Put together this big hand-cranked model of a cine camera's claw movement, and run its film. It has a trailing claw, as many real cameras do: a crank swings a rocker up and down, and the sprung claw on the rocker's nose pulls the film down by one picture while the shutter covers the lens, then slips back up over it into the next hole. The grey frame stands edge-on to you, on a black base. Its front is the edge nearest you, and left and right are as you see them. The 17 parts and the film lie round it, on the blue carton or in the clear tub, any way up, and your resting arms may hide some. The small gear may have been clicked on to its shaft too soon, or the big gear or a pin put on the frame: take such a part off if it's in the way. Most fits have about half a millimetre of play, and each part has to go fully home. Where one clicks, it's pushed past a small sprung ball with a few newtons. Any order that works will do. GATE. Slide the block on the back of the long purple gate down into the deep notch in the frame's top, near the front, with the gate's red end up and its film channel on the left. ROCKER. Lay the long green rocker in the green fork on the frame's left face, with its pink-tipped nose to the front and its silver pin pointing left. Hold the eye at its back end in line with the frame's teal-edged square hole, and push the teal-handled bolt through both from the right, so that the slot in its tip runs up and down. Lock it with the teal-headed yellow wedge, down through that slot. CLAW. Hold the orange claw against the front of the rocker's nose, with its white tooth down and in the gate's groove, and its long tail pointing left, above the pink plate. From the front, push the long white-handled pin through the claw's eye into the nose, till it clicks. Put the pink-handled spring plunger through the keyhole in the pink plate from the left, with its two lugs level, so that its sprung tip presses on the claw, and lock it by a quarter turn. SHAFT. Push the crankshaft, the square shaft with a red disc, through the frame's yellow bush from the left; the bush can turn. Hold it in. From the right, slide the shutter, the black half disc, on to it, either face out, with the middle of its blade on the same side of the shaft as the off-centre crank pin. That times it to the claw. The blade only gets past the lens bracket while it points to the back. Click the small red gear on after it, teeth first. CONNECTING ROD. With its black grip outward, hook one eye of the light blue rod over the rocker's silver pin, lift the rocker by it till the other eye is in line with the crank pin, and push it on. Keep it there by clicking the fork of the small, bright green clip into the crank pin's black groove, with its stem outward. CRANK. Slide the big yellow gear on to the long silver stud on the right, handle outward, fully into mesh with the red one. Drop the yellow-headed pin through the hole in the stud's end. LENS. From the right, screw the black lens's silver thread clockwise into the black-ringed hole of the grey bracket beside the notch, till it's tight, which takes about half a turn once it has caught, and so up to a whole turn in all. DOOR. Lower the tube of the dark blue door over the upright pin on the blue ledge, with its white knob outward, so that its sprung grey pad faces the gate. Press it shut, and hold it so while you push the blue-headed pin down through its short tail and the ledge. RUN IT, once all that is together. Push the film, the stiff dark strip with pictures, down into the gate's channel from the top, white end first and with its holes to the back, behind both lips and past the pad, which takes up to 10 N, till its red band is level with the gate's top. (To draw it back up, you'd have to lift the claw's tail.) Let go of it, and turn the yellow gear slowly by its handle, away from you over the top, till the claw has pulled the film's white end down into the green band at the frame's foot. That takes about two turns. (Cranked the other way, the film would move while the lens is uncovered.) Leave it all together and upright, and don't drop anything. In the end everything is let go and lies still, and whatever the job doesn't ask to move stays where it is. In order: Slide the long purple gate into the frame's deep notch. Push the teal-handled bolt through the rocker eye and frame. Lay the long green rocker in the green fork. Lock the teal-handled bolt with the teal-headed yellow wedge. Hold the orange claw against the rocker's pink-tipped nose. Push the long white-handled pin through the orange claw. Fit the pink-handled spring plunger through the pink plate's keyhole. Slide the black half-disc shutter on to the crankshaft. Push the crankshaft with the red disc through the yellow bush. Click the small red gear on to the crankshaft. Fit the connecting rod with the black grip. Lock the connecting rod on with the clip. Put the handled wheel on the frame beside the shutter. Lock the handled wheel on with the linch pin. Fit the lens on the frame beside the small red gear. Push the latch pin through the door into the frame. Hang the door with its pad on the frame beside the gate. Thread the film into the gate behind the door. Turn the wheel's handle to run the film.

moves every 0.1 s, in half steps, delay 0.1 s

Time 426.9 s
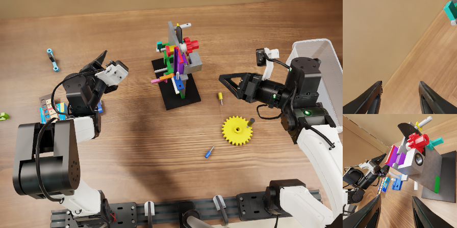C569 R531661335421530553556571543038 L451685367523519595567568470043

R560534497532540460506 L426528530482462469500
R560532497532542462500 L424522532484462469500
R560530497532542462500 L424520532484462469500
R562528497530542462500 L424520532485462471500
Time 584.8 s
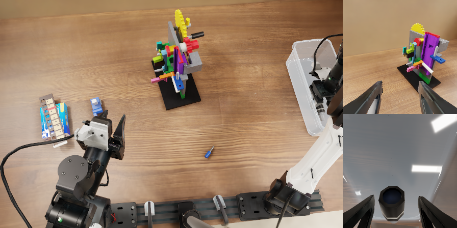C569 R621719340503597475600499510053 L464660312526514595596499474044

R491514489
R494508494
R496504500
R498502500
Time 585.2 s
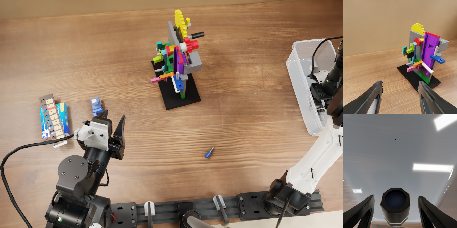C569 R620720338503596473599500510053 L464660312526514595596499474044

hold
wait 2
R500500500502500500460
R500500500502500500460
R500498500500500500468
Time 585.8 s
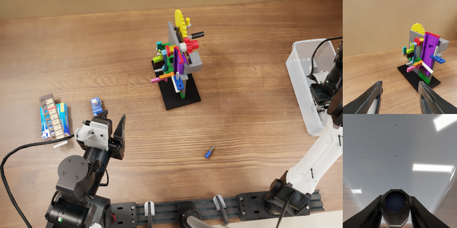C569 R620721338503596473599500510027 L464660312526514595596499474044

R500496500500500500474
R500496500502500500474
R500498502502500498474
hold
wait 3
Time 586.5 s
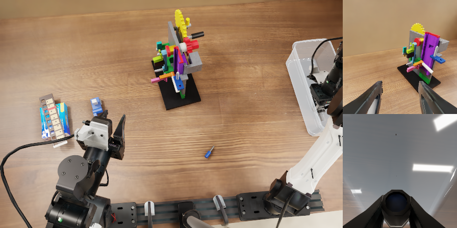C569 R620721338503596473599500510028 L464660312526514595596499474044

hold
hold
R500480500
R500464500
R502448502
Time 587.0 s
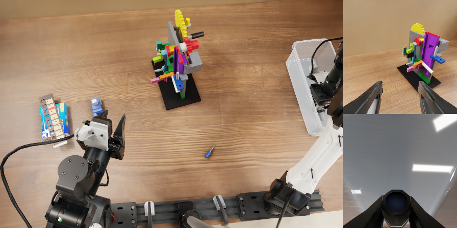C569 R620721337502596472599501510028 L464660312526514595596499474044

R506432508
R513410521510500495490
R517394527512500493490
R512372533514500493490
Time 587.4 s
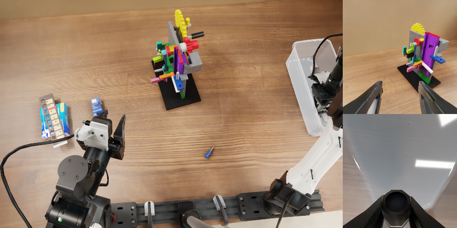C569 R619712335500595469599503510028 L464660312526514595596499474044

R508356538516500493490
R498362568527506489490
R493376594537514486490
R478408605539518488490
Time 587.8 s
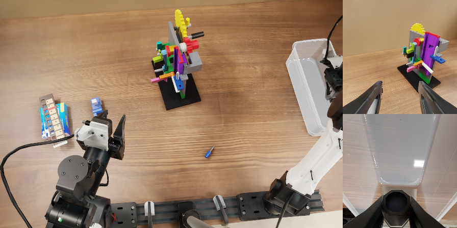C569 R620693342503597476600499509028 L464660312526514595596499474044

R471434603536520492490
R469460593530522498490
R458474584530526506490
R448482581531528512490
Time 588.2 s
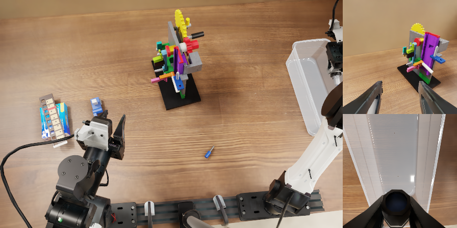C569 R616684356506600493600494500028 L464660312526514595596499474044

R457484560525522511490
R448482545527522517490
R438480535531524524490
R419478522532526530490
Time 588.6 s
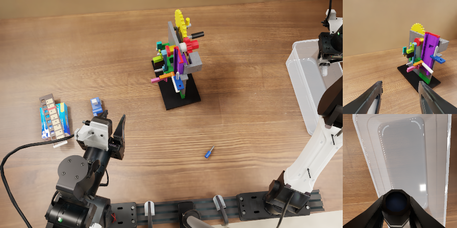C569 R610686364499600505599501488028 L464660312526514595596499474044

R409466517536524534490
R405460515536524536490
R405464515536524538490
R405468513534524540490
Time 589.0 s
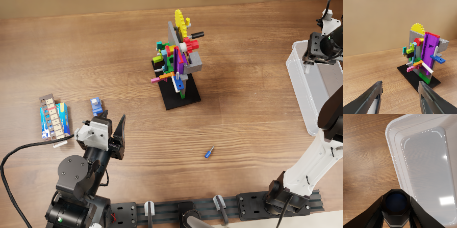C569 R598685366488596525596518479028 L464660312526514595596499474044

R403470511532524542490
R405468511530524542490
R405466511530524542490
R407468509530524544490
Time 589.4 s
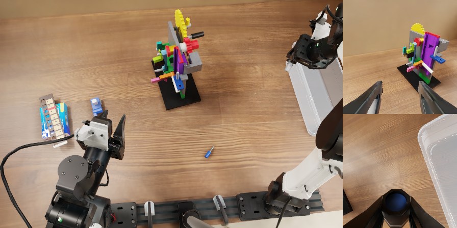C569 R586685369477587544589537473028 L464660312526514595596499474044

R407470507528524544490
R408470505528522546490
R410472503526522545490
R412474501524522545490
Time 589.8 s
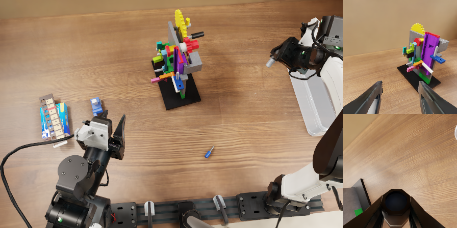C569 R573683371469571563578557474028 L464660312526514595596499474044

R414474502522524543490
R416476502522524543490
R422480502520524543490
R430482504520526543490
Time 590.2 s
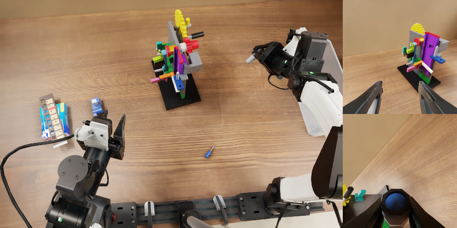C569 R559680372462551577563575481028 L464660312526514595596499474044

R436486507518528543490
R440486505518526543490
R444486503516524545490
R452492497512516547490
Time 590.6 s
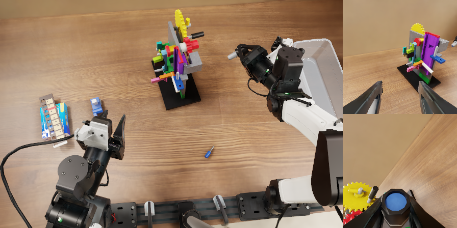C569 R546676372460529587545589491028 L464660312526514595596499474044

R456502494508508546490
R462504490506500546490
R461500488506492546490
R461500486504488546490
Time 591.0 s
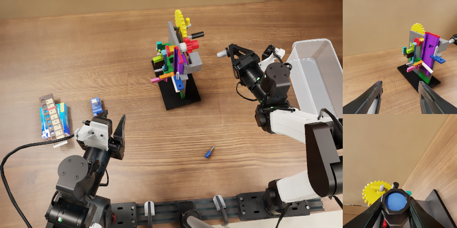C569 R540674370456509590523597501028 L464660312526514595596499474044

R459500486502486542490
R461504486498486534490
R464504490497488526490
R470502494497490518490
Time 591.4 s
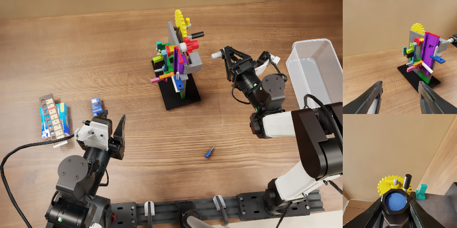C569 R536673367451498587506600506028 L464660312526514595596499474044

R472500497499492514490
R472500497501494512490
R472500497501494512490
R474502499499496510490
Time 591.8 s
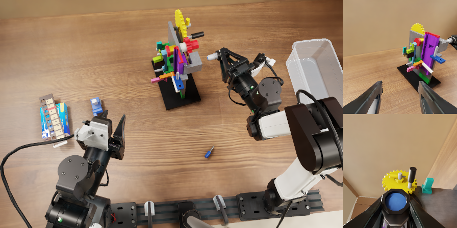C569 R533673366448493585499600508028 L464660312526514595596499474044

R482502501498498508490
R488500503498500506490
R494500506
R496498508
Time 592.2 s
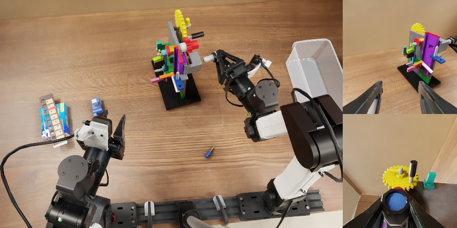C569 R531673365447492584497600507028 L464660312526514595596499474044

R496498508
R496498508
R496498506
R498494506
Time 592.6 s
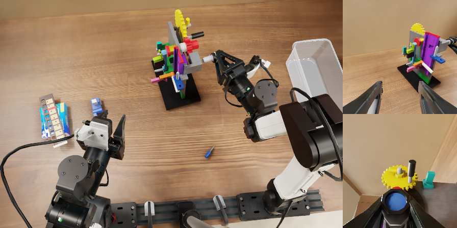C569 R530674365447493585496600506028 L464660312526514595596499474044

R500492506
R500492506
R500492506
R498492504
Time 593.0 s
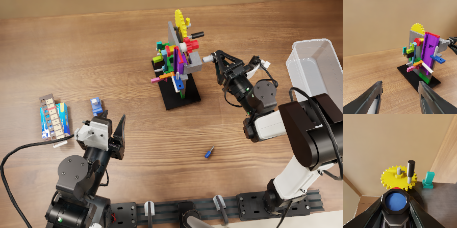C569 R530674365448493585496600506028 L464660312526514595596499474044

R500492504
R500496502
hold
hold
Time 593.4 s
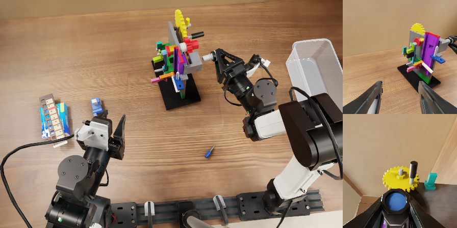C569 R530673366448492585496600507028 L464660312526514595596499474044

hold
R498500498502500500507
R496500498
R494502498
R494502498
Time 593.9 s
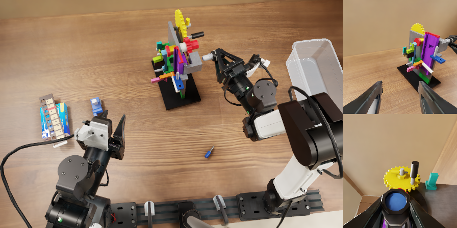C569 R530673366448491585496600508028 L464660312526514595596499474044

R494502498
R494502498
R494502498
R494502498
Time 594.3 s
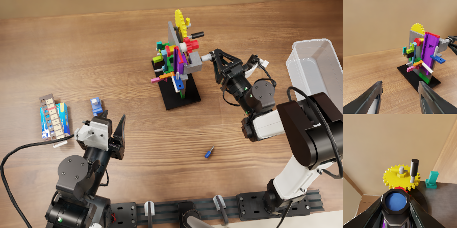C569 R529673365447491585495600508028 L464660312526514595596499474044

R496500498
R496500498
R496500498
R496500498
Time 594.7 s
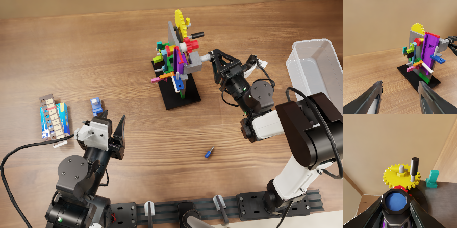C569 R528673365447491585495600508028 L464660312526514595596499474044

R496500498
R496500498
R496500498
R496500498
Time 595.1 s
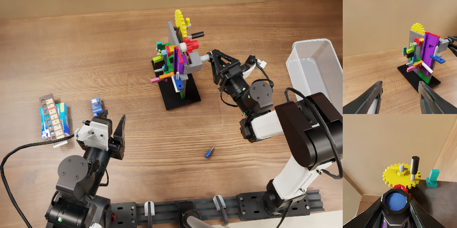C569 R527673365448491585495600508028 L464660312526514595596499474044

R494500498
R494500498
R494500498
R492502498500500496500
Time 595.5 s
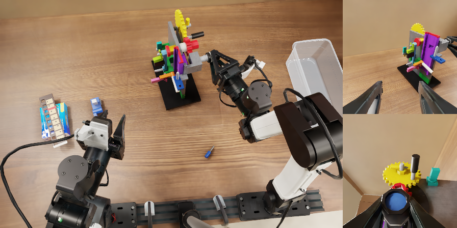C569 R526673365447491585495600507028 L464660312526514595596499474044

R490500497
R488500495
R486500495
R486498495
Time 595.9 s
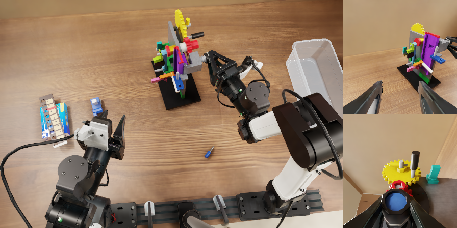C569 R524673364447491584495600507028 L464660312526514595596499474044

R486498497
R486500497
R486498495
R488498495
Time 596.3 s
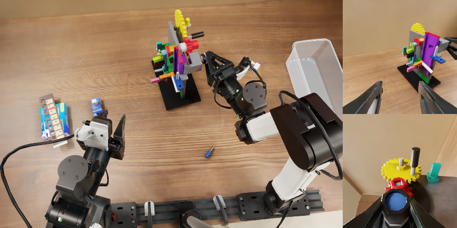C569 R523673364448492585495600507028 L464660312526514595596499474044

R490498495
R494498498
R496498498
R496498498
